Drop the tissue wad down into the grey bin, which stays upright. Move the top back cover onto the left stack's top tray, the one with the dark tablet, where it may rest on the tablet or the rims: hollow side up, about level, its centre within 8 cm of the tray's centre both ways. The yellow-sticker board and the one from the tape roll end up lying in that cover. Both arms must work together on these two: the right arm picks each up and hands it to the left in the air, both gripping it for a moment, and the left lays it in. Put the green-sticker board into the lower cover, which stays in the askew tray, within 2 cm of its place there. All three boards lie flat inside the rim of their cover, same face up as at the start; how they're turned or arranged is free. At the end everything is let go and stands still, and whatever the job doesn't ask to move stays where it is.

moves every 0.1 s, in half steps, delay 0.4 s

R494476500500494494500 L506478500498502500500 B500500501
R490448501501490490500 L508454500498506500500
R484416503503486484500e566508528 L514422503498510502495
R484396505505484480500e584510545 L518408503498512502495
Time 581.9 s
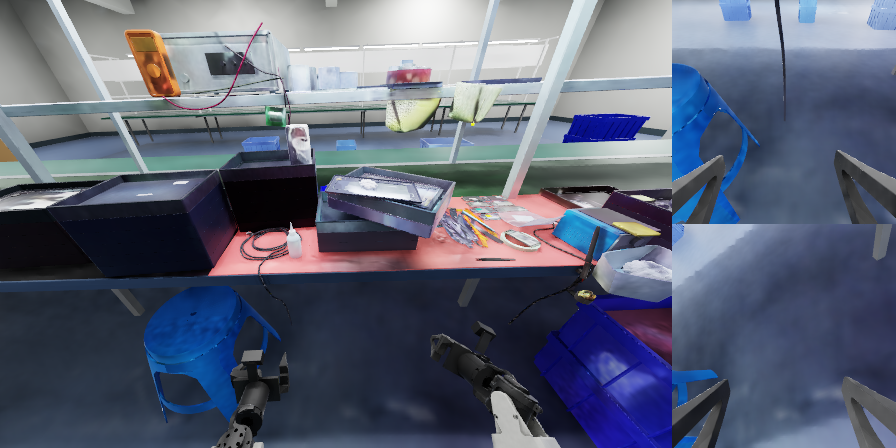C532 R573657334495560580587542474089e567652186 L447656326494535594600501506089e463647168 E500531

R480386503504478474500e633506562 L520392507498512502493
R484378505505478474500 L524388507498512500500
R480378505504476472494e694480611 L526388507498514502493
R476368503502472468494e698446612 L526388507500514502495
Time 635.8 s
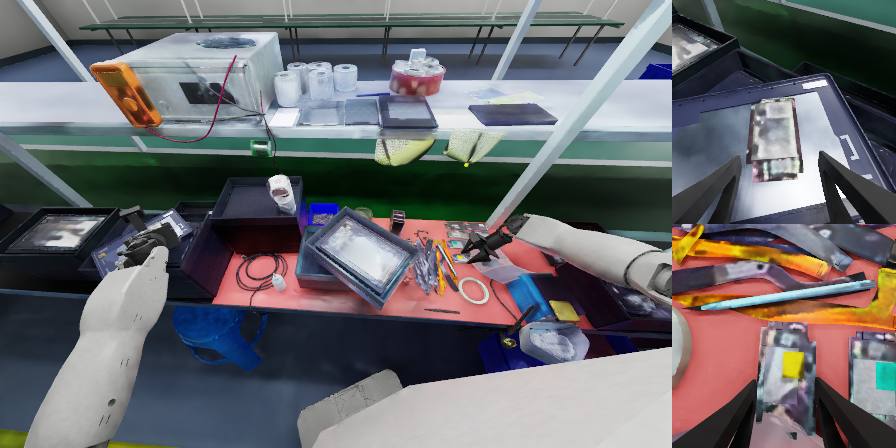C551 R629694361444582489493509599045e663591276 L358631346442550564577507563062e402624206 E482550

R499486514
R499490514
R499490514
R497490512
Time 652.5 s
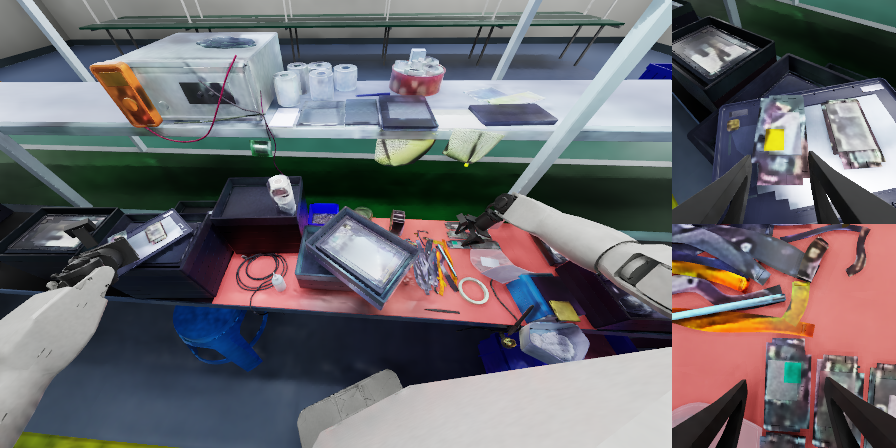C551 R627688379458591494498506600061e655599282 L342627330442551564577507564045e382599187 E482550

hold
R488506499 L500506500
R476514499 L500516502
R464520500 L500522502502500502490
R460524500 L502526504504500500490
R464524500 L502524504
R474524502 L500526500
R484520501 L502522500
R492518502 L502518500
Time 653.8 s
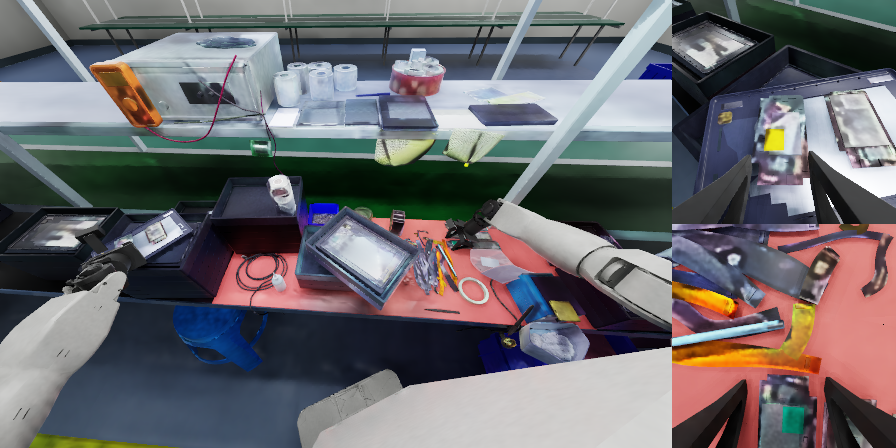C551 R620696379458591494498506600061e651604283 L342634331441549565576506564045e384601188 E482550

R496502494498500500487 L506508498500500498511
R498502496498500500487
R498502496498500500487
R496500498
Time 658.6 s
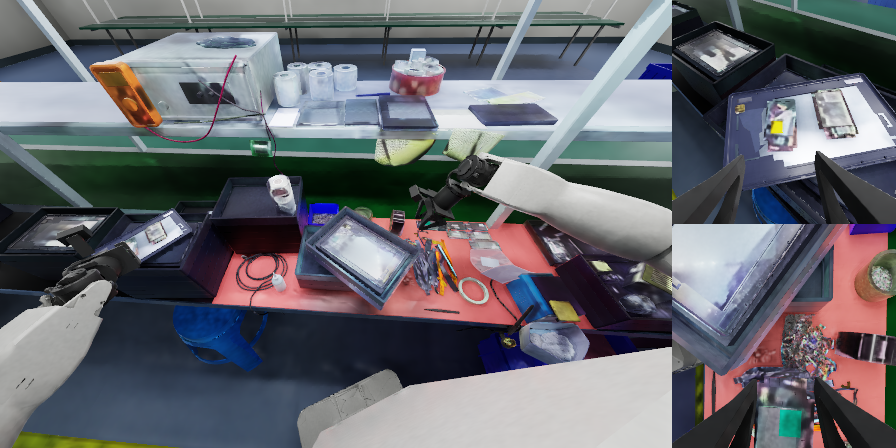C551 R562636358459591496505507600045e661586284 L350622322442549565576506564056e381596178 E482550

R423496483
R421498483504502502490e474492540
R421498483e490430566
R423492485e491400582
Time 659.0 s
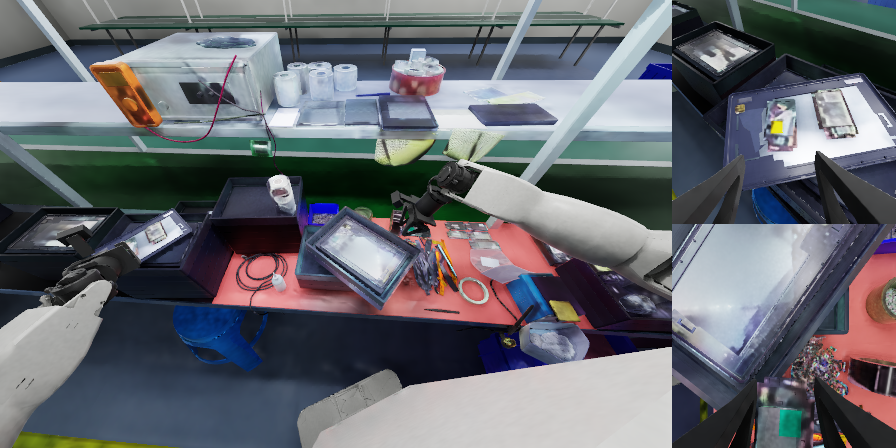C551 R546638353459591496506507600045e654594288 L350622322442549565576506564056e381596178 E482550

R416486493506506500490e482390593
R407488486504506500490e472390598
R401498478502506498490e464392600
R403500476502506498490e458398598
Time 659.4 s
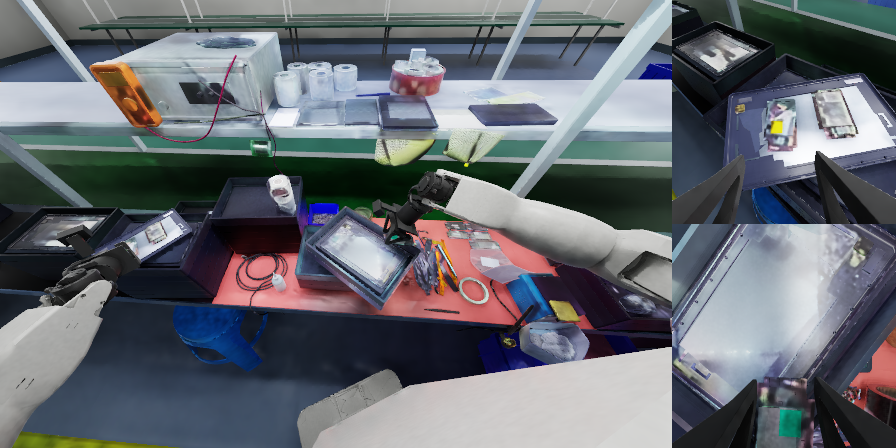C551 R535640349457590495505508600045e650595293 L350622322442549565576506564056e381596178 E482550

R407498480504508496490e456402594
R415496485504508496490e455408589
R421498485504508496490e455416581
R429496486504508496490e457424576
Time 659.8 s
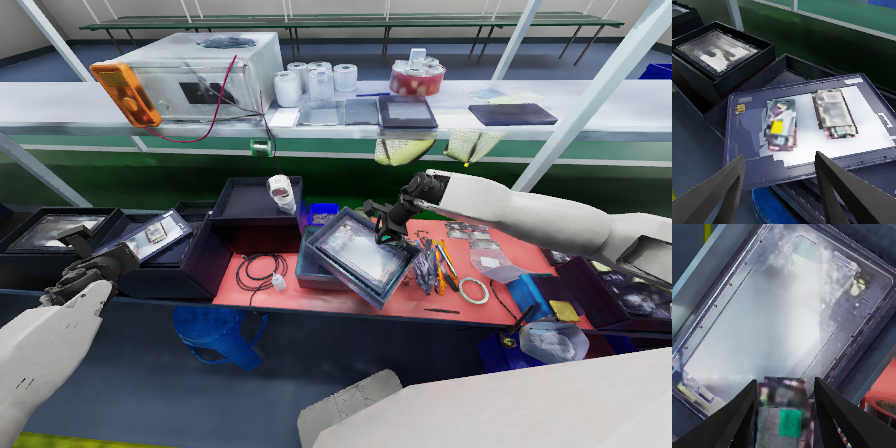C551 R528640347456590495505507600045e648589300 L350622322442549565576506564056e381596178 E482550

R436496490504506496490e460430568
R442494490504506496490e460440562
R448492493504504496490e463446554
R454490495e465454546
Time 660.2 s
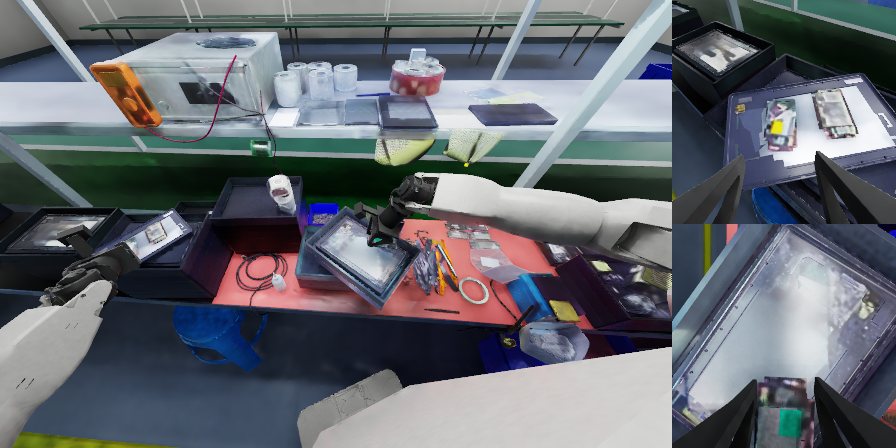C551 R523641346456590496506507600045e646584305 L350622322442549565576506564056e381596178 E482550

R464486500e474460536
R474482502e482472525
R484480507
R490484507
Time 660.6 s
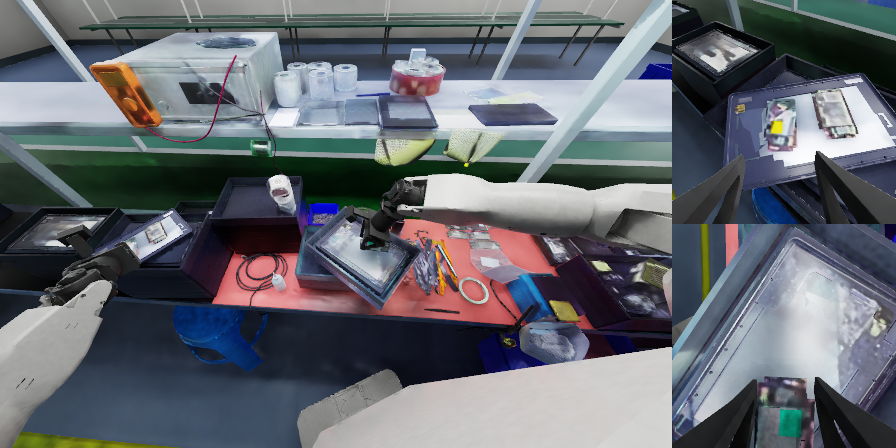C551 R517643344458591497509507599045e642579310 L350622322442549565576506564056e381596178 E482550

R496496502
R496498500
R496498500
R496496500
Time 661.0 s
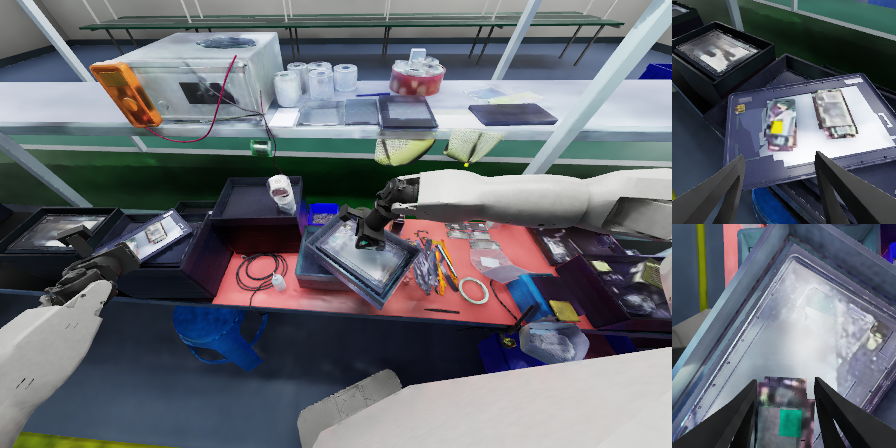C551 R515640345458591499509505599045e640575314 L350622322442549565576506564056e381596178 E482550

R496498500
hold
hold
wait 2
R494510502
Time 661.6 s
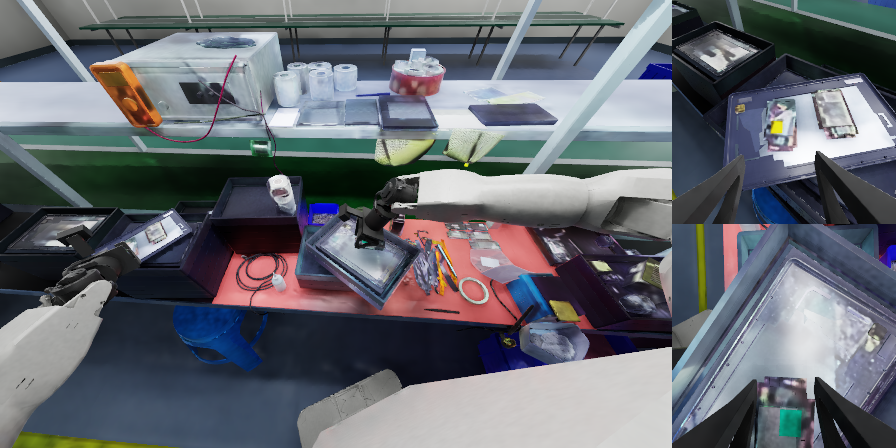C551 R514640345458591499509505599045e640575314 L350622322442549565576506564056e381596178 E482550

R484520501
R478530499
R478536499500498498490e475496521
R482534501e477490519
R486522505
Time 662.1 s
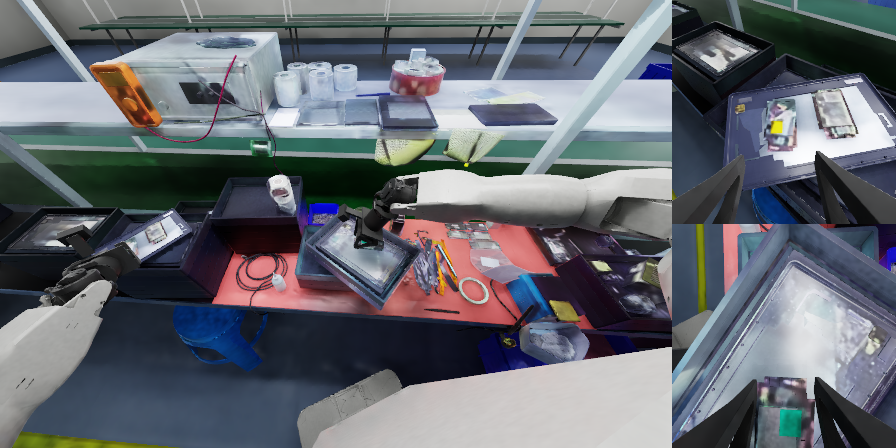C551 R513641345458591499509505600045e638576315 L350622322442549565576506564056e381596178 E482550

R483502515
R496514504
R500510500500500500514
R502506500500500500514
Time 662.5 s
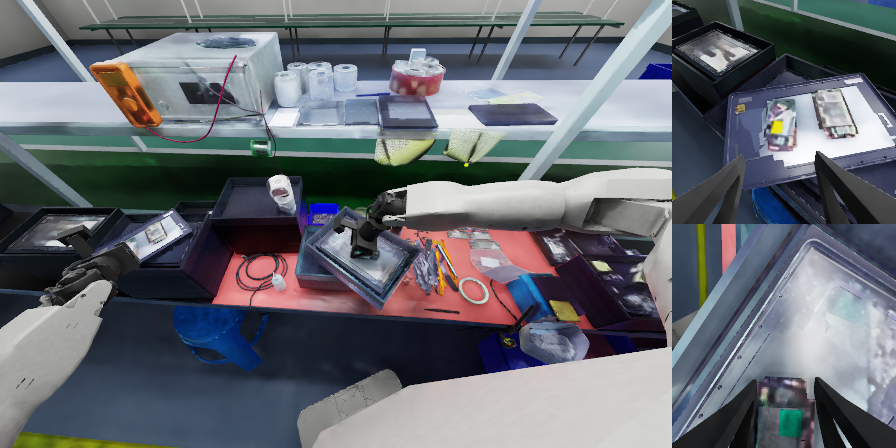C551 R510650344459591498508505600045e635577317 L351622322442549565576506564056e381596178 E482550

R502500500500500500512
hold
hold
hold
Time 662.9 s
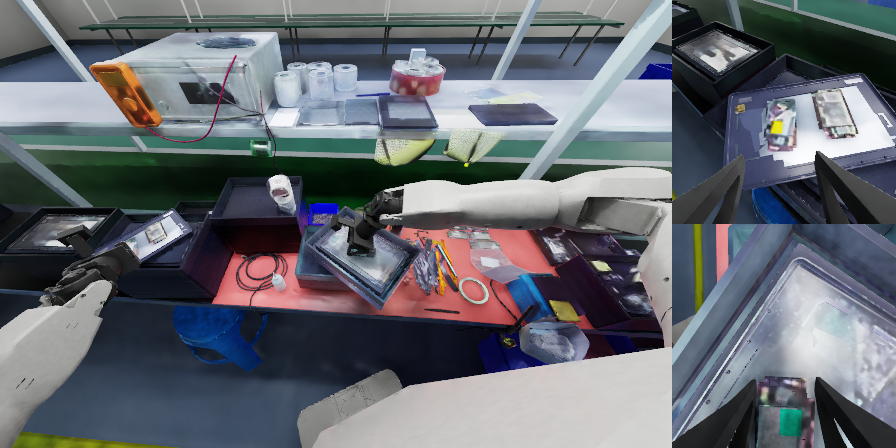C551 R508651344458591499508505600056e633577318 L350622322442549565576506564056e381596178 E482550

hold
R502486502
R502474502
R508460498
R512450501e516464499
R520440501e522458495
R524436507
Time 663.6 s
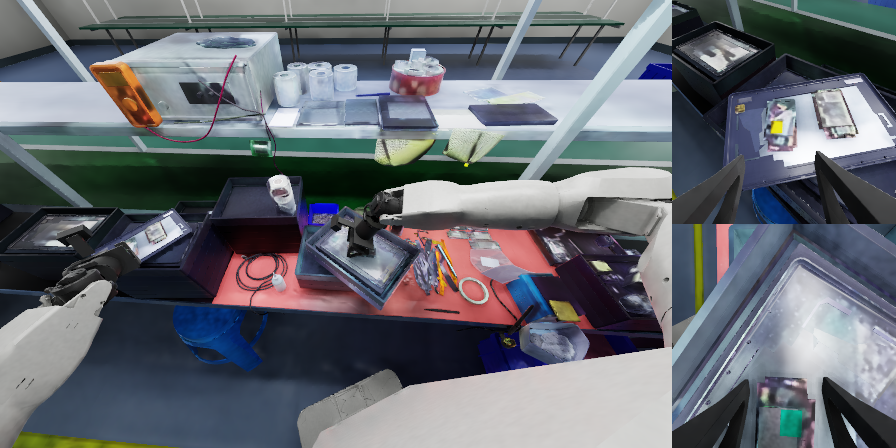C551 R509651344458591499508505600058e634576317 L350622322442549565576506564056e381596178 E482550

R526436504
R528442500
R518462499
R508482500
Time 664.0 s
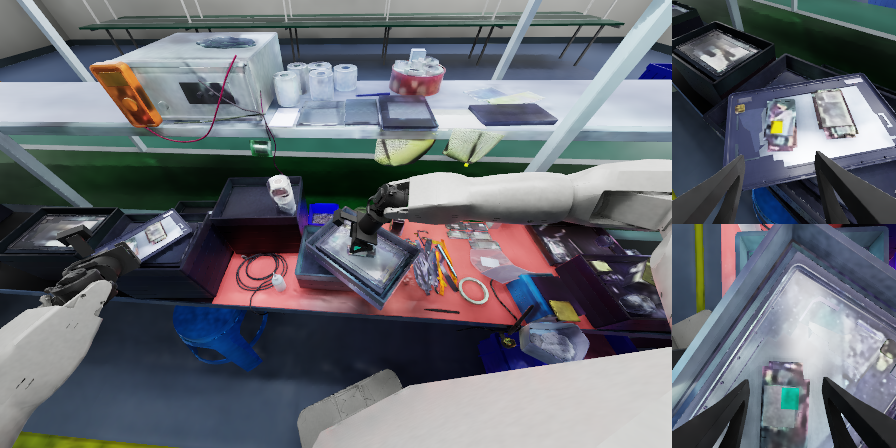C551 R511641345458591500507504600058e637572317 L350622322442549565576506564056e381596178 E482550

R500494498
R500496496
R500496496
R500496496
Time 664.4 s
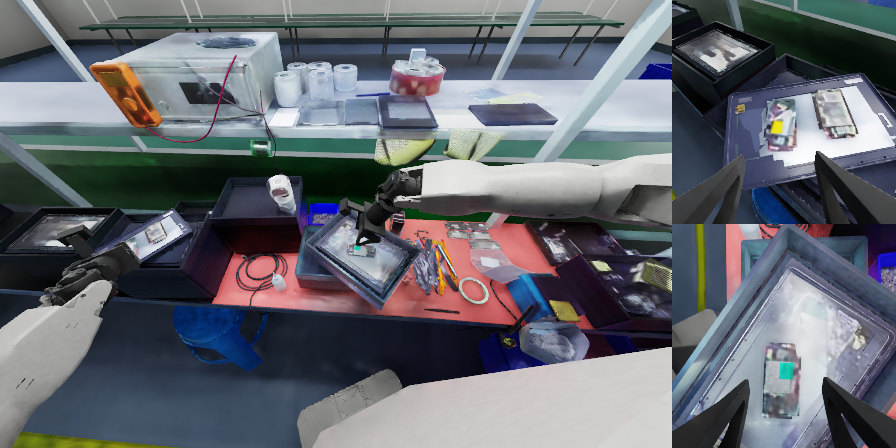C551 R515634346458591501508503600058e640568315 L350622322442549565576506564056e381596178 E482550

hold
hold
hold
hold
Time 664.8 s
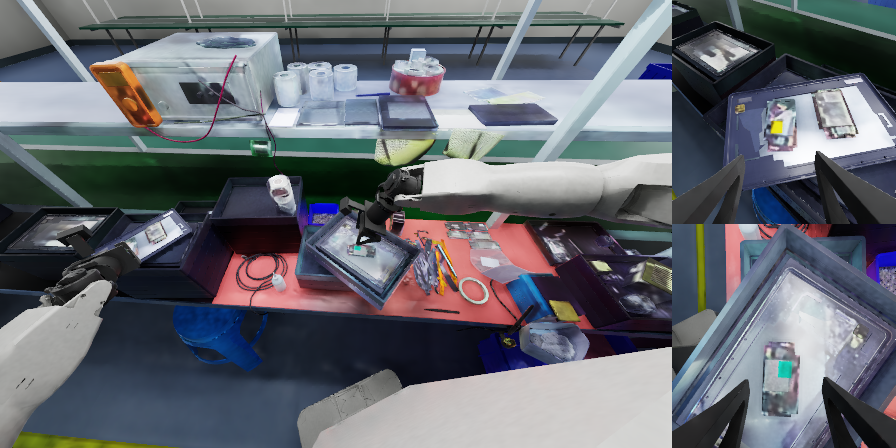C551 R515634345458591500508504600058e641568315 L350622322442549565576506564056e381596178 E482550

hold
hold
hold
hold
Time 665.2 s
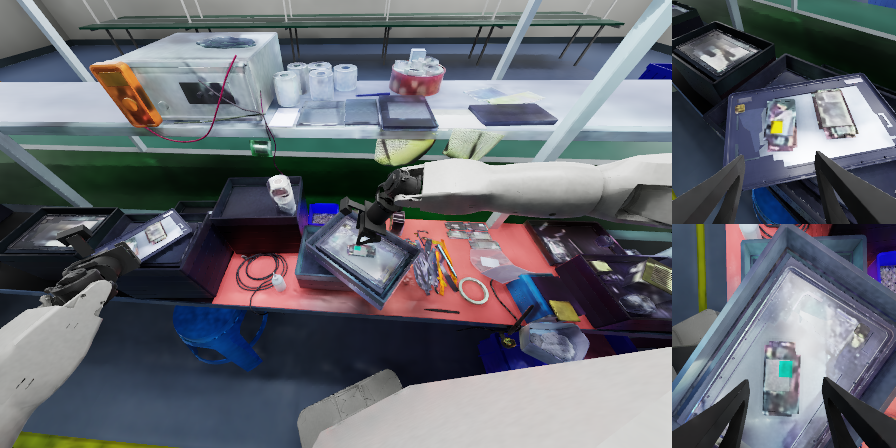C551 R515634345458591500508504600058e641568315 L350622322442549565576506564056e381596178 E482550

hold
hold
hold
hold
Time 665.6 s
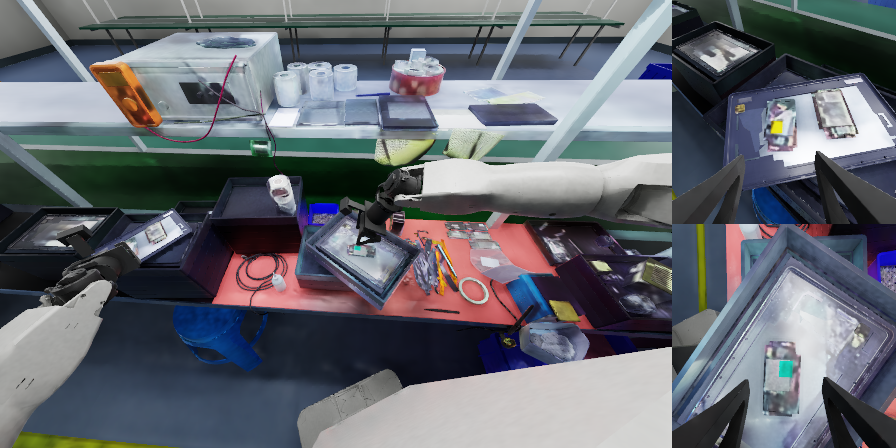C551 R515634345458591500508504600058e641568315 L350622322442549565576506564056e381596178 E482550

hold
hold
hold
hold
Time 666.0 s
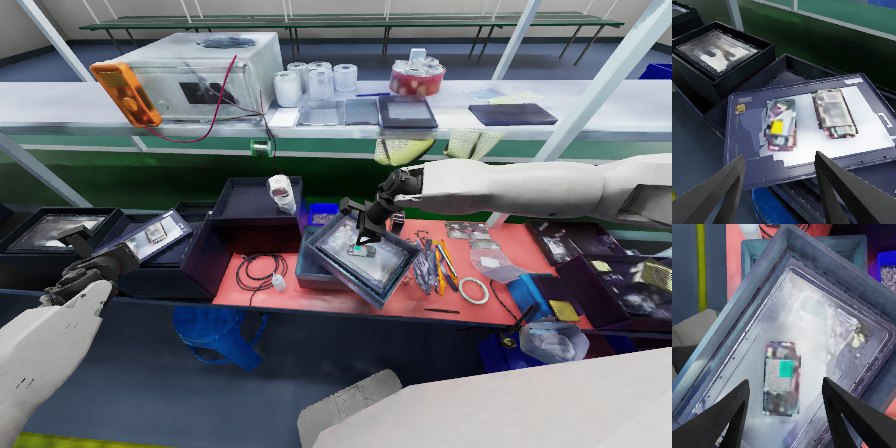C551 R515634345458591500508504600058e641568315 L350622322442549565576506564057e381596178 E482550

done
